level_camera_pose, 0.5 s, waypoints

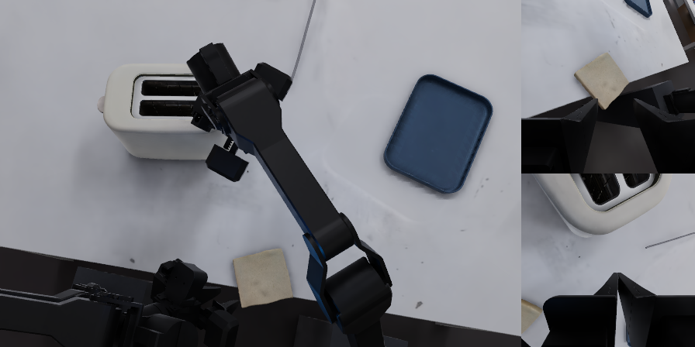R -13 742 298, 7 94 32, 48 -32 82, 0. L -63 821 8, 67 70 26, 72 -51 -47, 42. Camera 917, 0 96 27, 100 0 0
R497685325507594532548468582000 L484705252567570526572449453042

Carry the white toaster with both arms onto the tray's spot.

R490683322506594534548467581000 L484705252567570526572449453043
